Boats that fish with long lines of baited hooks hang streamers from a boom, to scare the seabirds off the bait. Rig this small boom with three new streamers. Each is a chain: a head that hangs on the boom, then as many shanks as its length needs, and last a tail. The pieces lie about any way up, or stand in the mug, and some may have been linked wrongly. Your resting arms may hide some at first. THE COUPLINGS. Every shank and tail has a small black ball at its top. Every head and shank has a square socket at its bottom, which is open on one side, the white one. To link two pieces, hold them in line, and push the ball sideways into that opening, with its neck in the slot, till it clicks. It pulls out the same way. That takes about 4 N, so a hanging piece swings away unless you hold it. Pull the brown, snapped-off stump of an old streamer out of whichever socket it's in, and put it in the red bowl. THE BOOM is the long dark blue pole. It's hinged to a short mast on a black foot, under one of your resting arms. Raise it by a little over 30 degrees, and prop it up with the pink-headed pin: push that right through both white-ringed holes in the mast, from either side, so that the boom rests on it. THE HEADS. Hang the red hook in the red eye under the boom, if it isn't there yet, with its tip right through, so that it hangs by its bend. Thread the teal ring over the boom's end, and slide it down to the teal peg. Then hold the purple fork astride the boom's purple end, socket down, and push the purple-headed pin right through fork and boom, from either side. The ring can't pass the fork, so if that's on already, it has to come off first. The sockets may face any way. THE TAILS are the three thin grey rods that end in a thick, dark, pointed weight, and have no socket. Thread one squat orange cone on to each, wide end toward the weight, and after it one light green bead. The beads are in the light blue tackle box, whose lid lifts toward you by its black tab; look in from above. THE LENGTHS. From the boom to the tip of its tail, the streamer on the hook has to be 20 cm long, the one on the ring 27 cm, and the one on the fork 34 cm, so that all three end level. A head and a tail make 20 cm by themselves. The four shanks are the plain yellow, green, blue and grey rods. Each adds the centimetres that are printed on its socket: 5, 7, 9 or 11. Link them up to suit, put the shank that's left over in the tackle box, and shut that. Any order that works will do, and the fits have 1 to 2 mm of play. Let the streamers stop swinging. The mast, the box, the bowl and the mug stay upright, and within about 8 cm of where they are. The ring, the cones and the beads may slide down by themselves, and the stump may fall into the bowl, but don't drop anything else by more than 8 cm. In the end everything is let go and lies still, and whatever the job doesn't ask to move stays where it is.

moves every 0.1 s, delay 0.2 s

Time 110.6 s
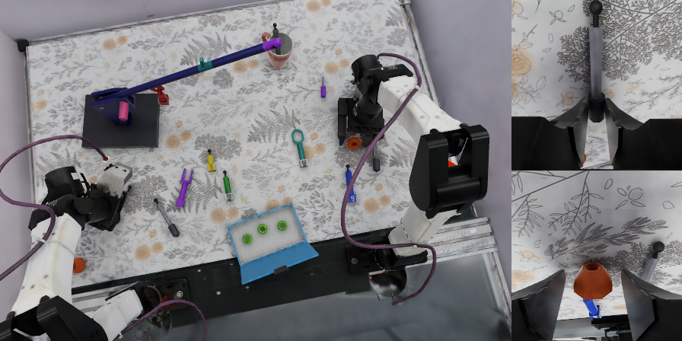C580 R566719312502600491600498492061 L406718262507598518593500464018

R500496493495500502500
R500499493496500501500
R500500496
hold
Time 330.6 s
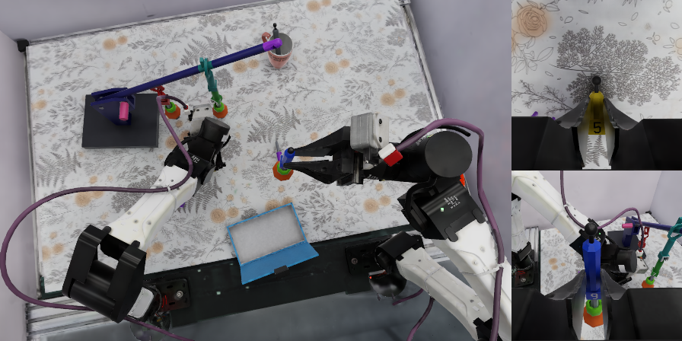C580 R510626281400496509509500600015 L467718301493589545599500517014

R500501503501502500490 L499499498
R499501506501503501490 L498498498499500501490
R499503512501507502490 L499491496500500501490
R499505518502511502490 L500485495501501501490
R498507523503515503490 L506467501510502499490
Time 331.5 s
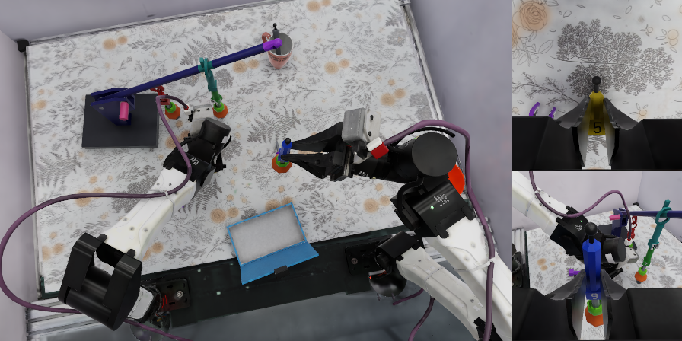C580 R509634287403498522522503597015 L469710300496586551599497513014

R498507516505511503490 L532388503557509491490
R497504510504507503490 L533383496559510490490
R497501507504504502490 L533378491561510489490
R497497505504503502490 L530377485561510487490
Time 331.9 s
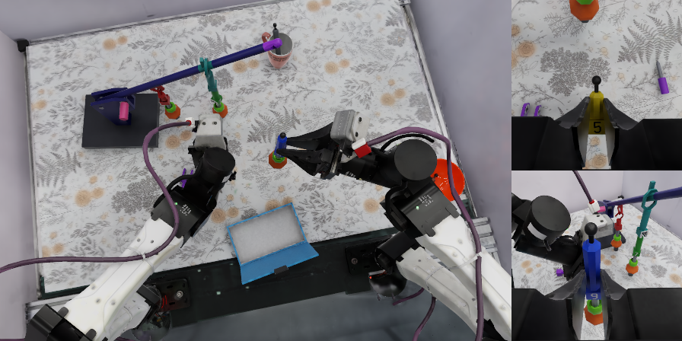C580 R509641290405499532532504595015 L481684296513555582599485494014

R497495504505502502490 L527375480561510485490
R497494503505502502490 L523378474559510484490
R498494503504501502490 L520378468558510483490
R498493503504501502490 L518386465555510483490
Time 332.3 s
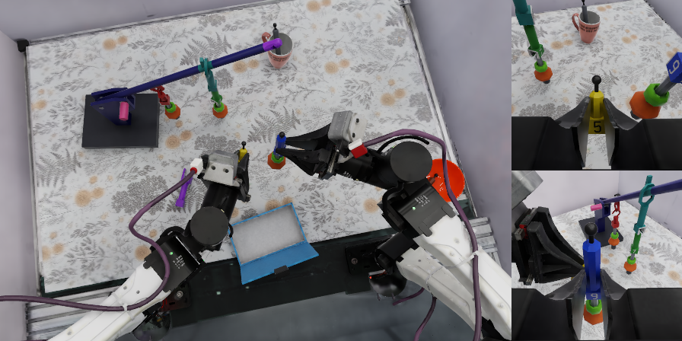C580 R508642291406499533533504594015 L494657290534507594593484467014

R498493504504501502490 L516394462553511483490
R498493504504501502490 L517416470544510486490
R499494503504501502490 L518436476537509491490
R499495502503501502490 L514454485526506494490
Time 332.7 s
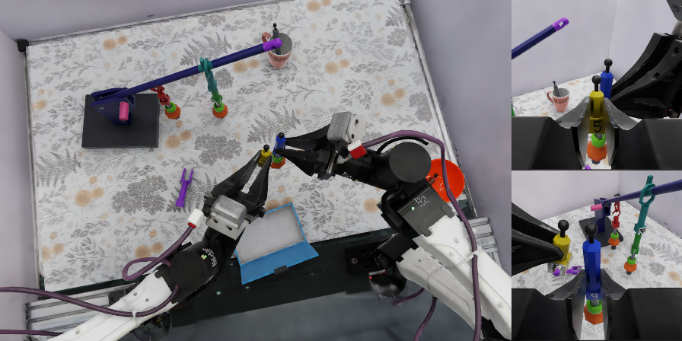C580 R508642291406498533533503594015 L504632283544463582586491450014

R499497501 L511460491519504494490
L505463494514502493490
L501468496511501493490
L497475495509500494490
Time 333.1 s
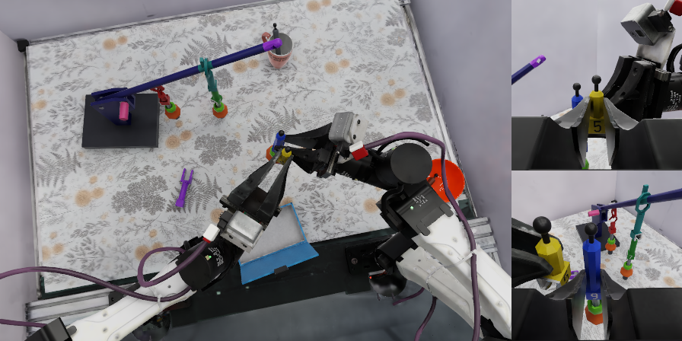C580 R508640292406495534534501594015 L511627283548451573583499444014

R499503498 L496477494508501495490
R499504496499498498490 L496479492507501495490
R499504496499497498490 L496479492507501495490
R499504496499498498490 L497479492507501495490
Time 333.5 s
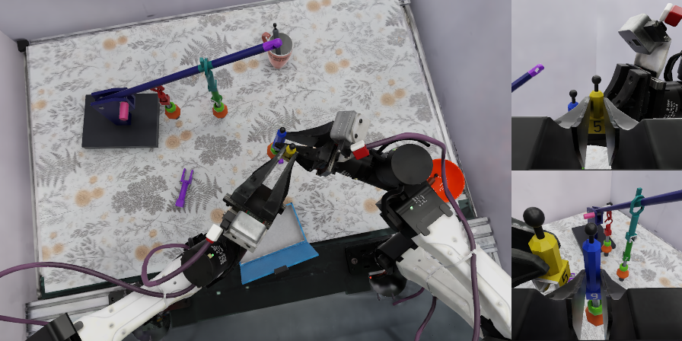C580 R508640293407494536536500593015 L511626283547450572583499445014

R499504497 L496479493507501495490
R499503497 L496481494506501496490
R500502499 L496487495504501497490
L497494497
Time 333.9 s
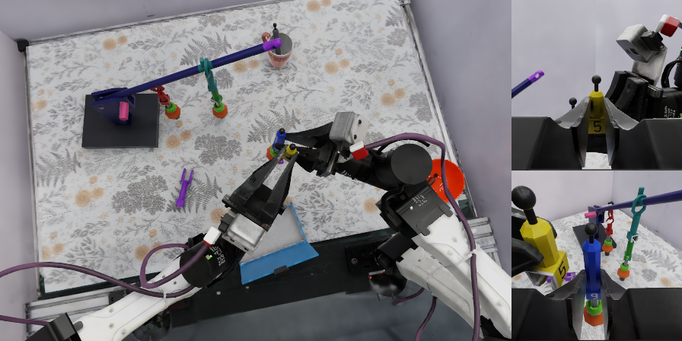C580 R508640292406495535535500594015 L511622282547445569583499444014

R501498502 L498498498
R501497503 L498499499
R501496503 L498500500
R501496503 L498501500
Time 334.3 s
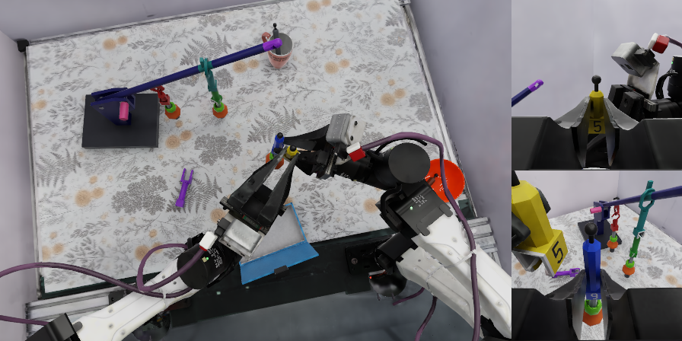C580 R508642291405497533533501595015 L511620282547443568582499443014

R501496503 L498501500
R501496503
R501496502 L498501500
R501496501 L499502501
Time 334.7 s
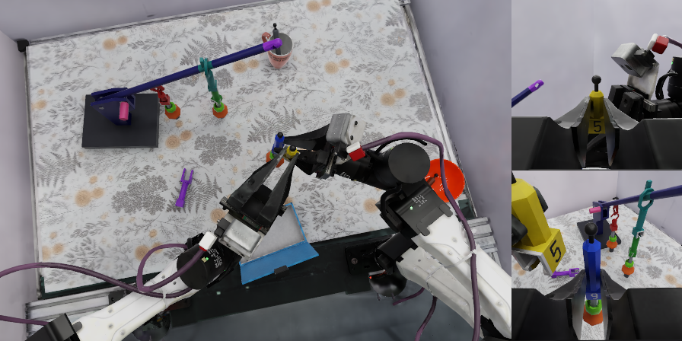C580 R508642291406497533533501594015 L511620281546443568582499443014

R500496501 L500504501
R500496500 L501505502
R500496500 L501505502
R500496500 L501505502
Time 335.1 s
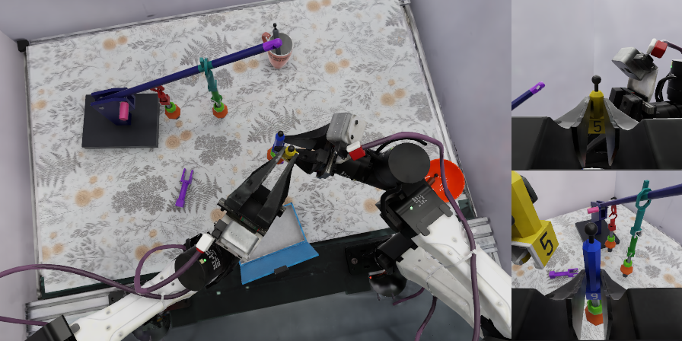C580 R508642292406497534534501594015 L510619281546442567582499443014

R500496500 L501505501
R500496500 L501505501
R500497500 L501504501
R500497500 L501504501
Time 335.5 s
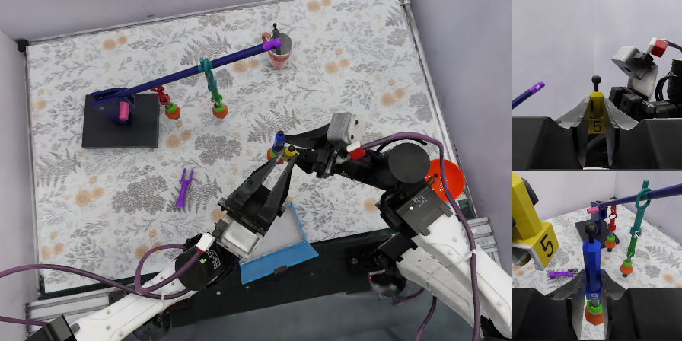C580 R508642292406497534534501594015 L510619281546443568582499443014

R500497500 L500503501
R500497499 L500503501
R500497500 L500502501
R500497500
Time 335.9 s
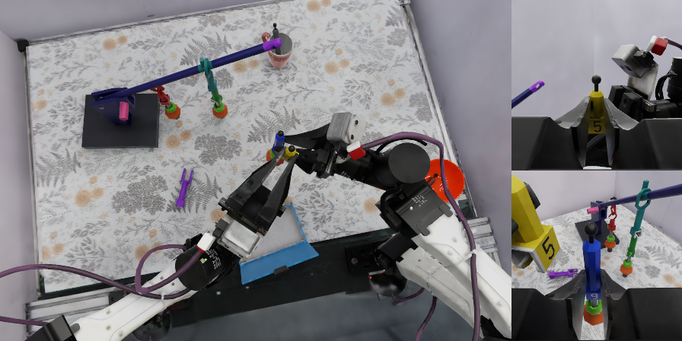C580 R508641292406497534534501594015 L510620281547443568582499443014

R500497500
R500498499
hold
hold
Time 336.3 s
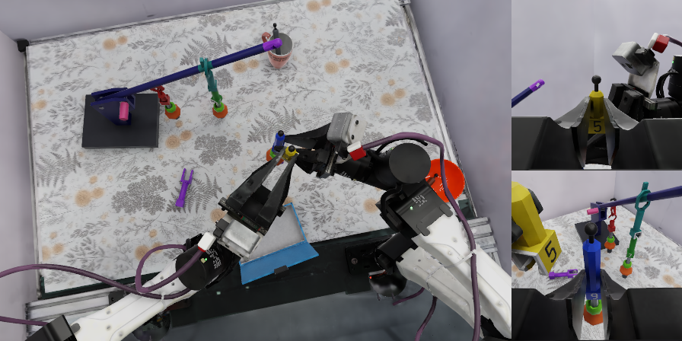C580 R508641292406497534534501594015 L510620281547443568582499443014

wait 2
L501499501
L501497502501502499490
L502497505
L503497509
L504497513
L505495515
L505490512502501498490
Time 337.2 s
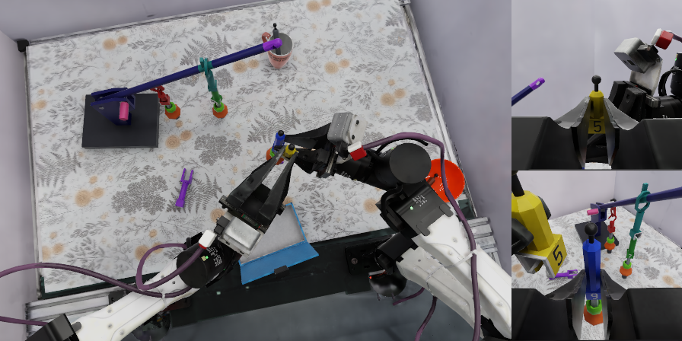C580 R508641292406496534534501594015 L511622284547445569583500444014

L504487509503501498490
L502487506503502498490
L501488505503502498490
L499489504503502498490
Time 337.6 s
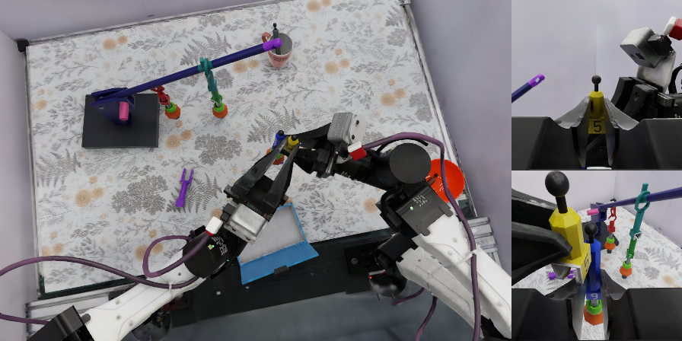C580 R508641292406496534534501594015 L512623287547445570583500444014

L499489503502503498490
L498488503502503497490
L496488504502502497490
L495488504503502498490
